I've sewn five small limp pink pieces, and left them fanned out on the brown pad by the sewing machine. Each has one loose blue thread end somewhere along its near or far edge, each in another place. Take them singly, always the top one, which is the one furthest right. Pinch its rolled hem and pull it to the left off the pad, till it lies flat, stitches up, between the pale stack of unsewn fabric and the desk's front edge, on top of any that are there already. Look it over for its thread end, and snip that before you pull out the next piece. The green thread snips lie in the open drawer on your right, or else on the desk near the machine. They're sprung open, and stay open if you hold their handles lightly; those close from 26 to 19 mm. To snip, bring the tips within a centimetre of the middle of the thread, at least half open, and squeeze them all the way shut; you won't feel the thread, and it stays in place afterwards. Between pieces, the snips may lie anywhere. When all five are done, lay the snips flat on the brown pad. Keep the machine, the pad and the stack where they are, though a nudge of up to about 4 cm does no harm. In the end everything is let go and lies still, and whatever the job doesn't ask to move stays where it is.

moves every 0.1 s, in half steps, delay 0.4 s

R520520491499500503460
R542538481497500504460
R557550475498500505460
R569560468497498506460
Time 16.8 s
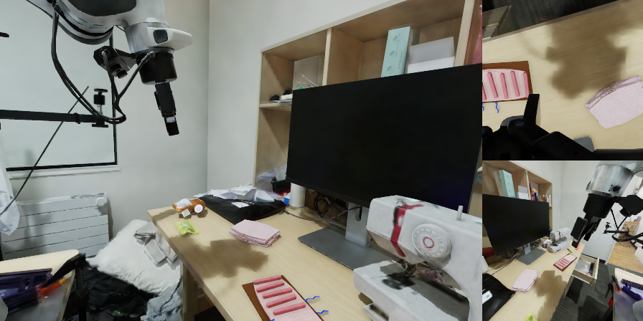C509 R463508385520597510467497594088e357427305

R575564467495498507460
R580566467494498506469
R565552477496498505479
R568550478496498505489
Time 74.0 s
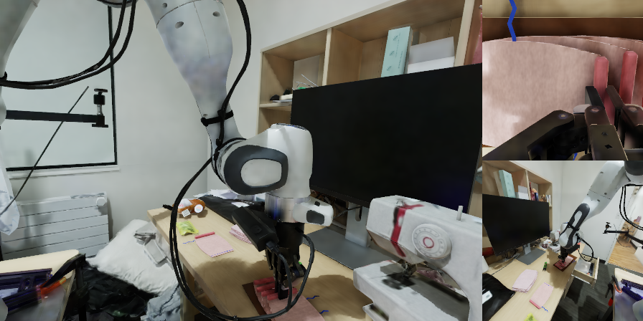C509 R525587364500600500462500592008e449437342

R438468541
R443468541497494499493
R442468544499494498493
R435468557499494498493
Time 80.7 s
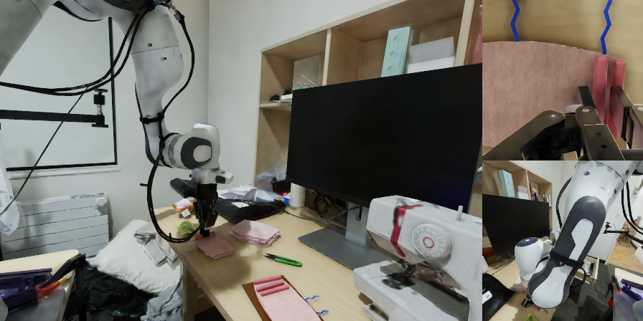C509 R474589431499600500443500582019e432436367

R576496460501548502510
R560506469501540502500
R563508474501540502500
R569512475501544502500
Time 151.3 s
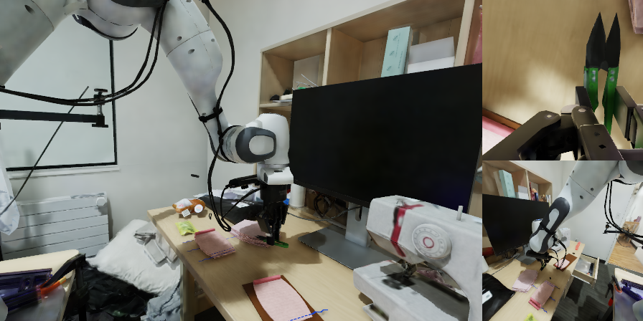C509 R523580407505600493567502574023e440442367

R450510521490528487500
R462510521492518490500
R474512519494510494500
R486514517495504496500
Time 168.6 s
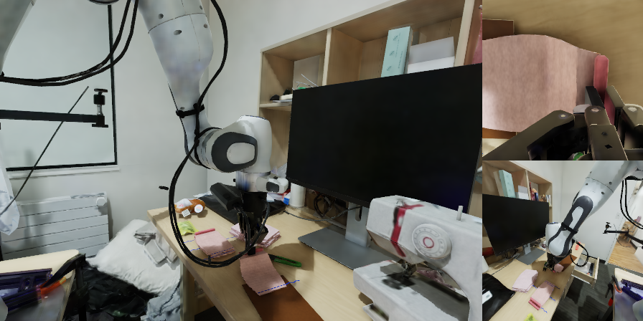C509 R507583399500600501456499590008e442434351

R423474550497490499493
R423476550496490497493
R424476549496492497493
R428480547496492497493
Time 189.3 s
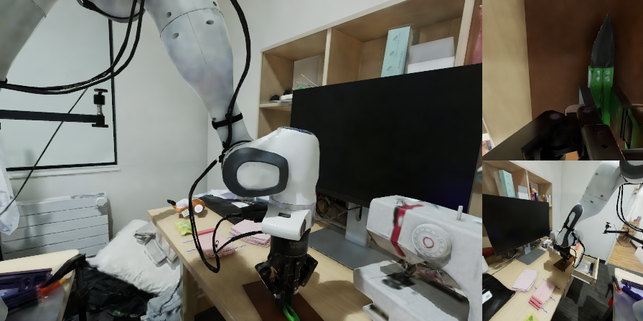C509 R526590358499600500593501536017e449439349

hold
hold
R501498502500500500524
R498498501500500500524
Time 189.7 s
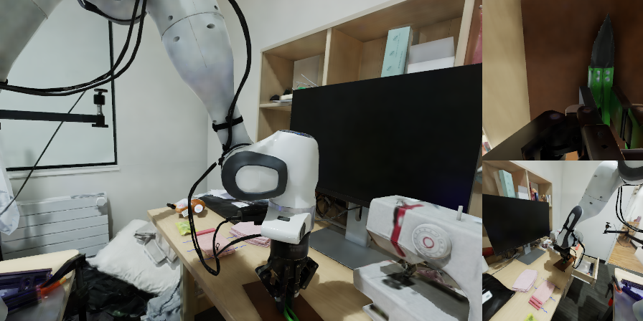C509 R526591357500600500593500536017e449440349

R498498501500500500524
R498498501500500500515
R498498501500500500505
hold
hold
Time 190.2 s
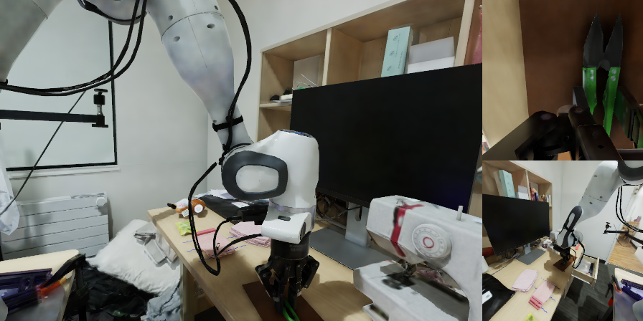C509 R526591357500600500593500536036e449440349

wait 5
R498474497
R496450497
R487414489
R470386480
R455382473
R443390468
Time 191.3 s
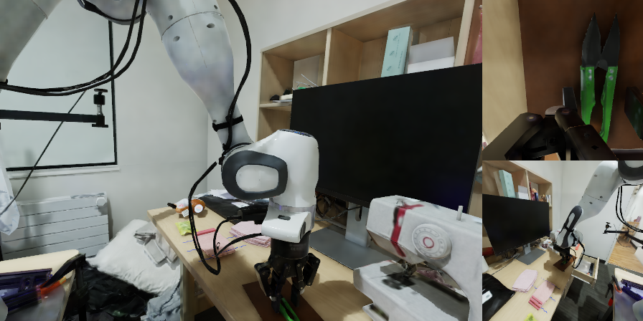C509 R527589358501600500593499536041e448438349

R449426474
R455460481
R465484487
R474498490496502505500
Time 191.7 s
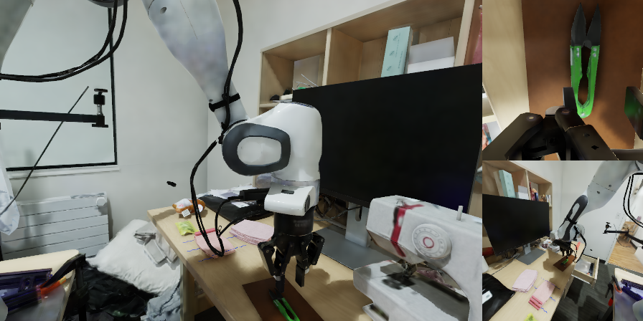C509 R527574356502600501593498536041e441432346

R481502490496502505500
R485500490496502505500
R488498491
R493496495
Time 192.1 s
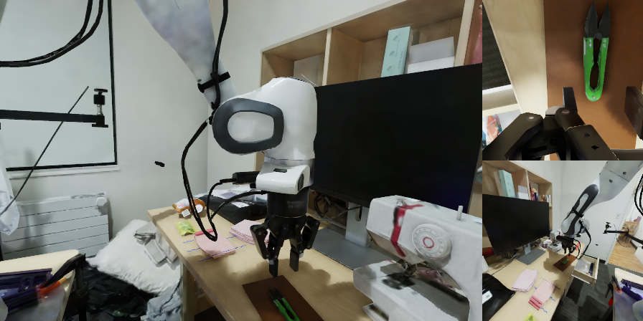C509 R523569355502600502593498536041e435427343

R496494497
R497496499
hold
hold
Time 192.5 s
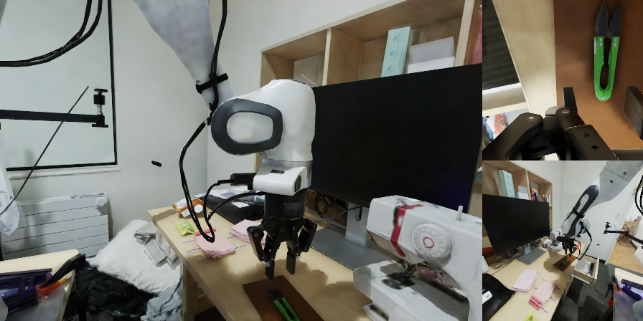C509 R522570354500600500593500536041e435427343

hold
hold
hold
hold
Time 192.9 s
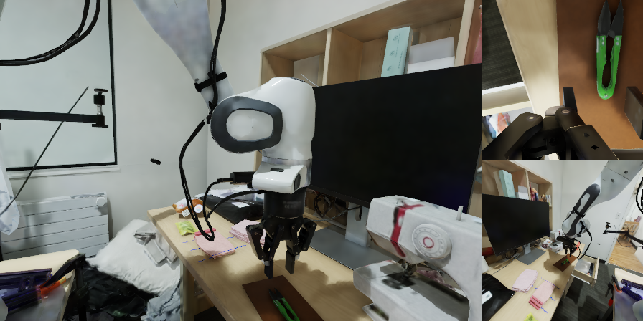C509 R521569354500600500593500535041e434426342

hold
hold
hold
hold
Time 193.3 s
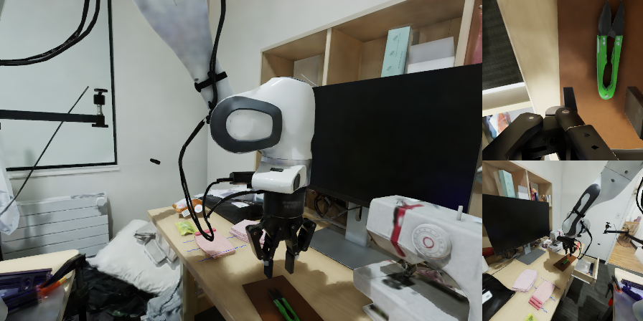C509 R521569354500600500593500535041e434426342

hold
hold
hold
hold
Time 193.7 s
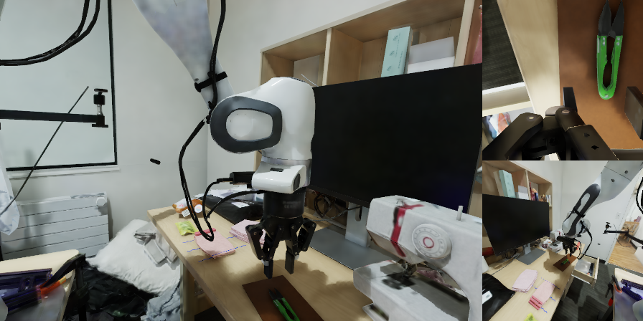C509 R521569354500600500593500535041e434426342

hold
hold
hold
hold
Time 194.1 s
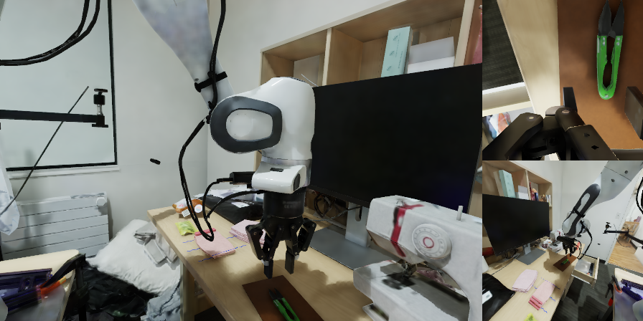C509 R521569354500600500593500535041e434426342

done
